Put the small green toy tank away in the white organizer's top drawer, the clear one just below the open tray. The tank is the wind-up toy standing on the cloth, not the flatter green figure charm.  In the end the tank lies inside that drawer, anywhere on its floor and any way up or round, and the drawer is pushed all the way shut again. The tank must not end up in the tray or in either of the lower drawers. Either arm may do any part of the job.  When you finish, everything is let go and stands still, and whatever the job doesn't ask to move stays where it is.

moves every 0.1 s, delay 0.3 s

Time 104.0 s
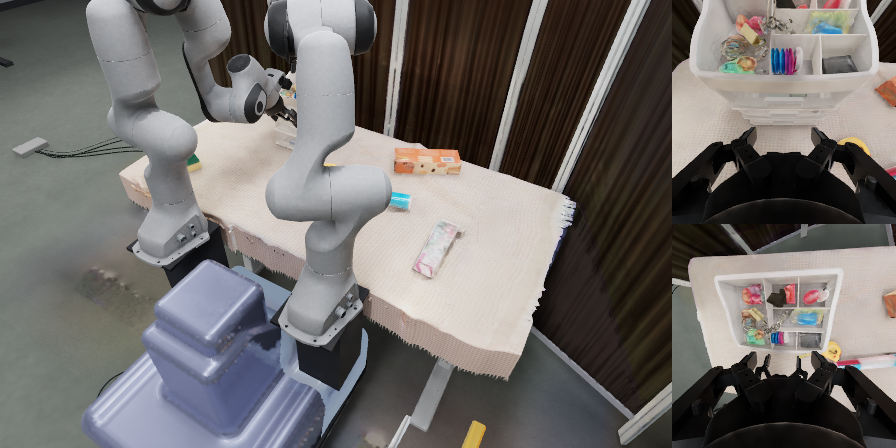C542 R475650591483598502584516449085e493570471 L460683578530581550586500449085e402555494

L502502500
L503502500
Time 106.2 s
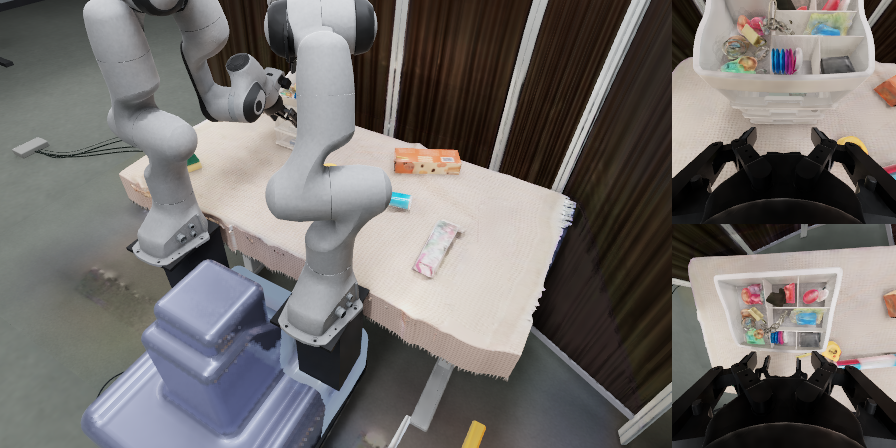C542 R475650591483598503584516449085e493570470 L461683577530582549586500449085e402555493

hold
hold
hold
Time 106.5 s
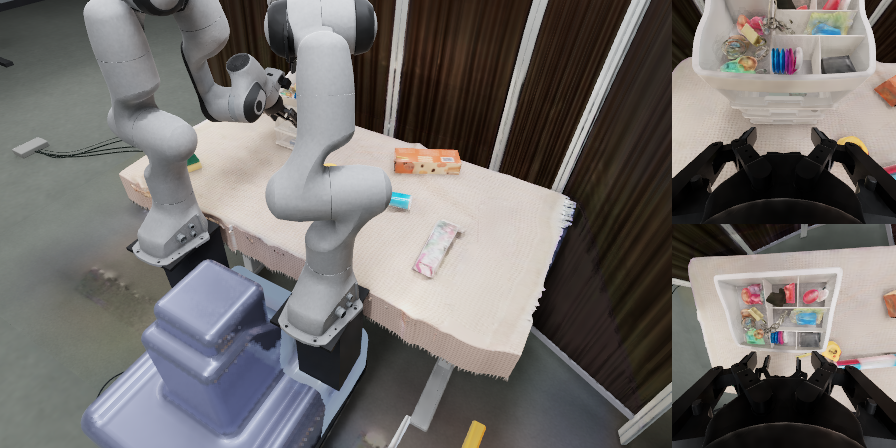C542 R475650591483598503584516449085e493570470 L461683577530582549586500449085e402555493

done
